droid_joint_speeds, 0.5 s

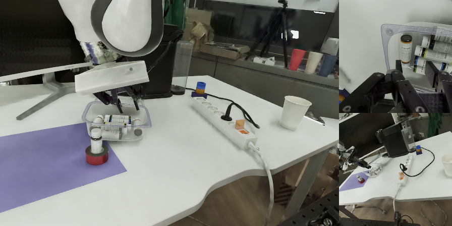R joints 29 26 -14 -127 -46 152 79, 553 86 96, 23 -40 -88, 39 87 -29, 40. Camera 54 282 335, 76 -50 -42, -50 -86 12

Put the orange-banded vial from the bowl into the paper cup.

[-0.04, 0.01, 0.01, 0.00, 0.00, 0.04, -0.08, 0.53]
